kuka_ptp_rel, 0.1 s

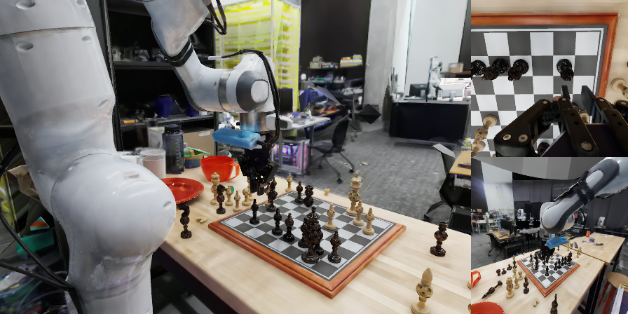R joints 4 -12 13 -144 4 134 14, 431 129 110, 1 0 -100, 1 100 0, 20. Camera -104 -389 395, 64 72 -25, 75 -67 -1

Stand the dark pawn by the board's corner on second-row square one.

PTP_REL {A1 -0.03, A2 1.86, A3 0.29, A4 2.93, A5 -0.38, A6 -1.09, A7 0.70}
GRIP(28.7)
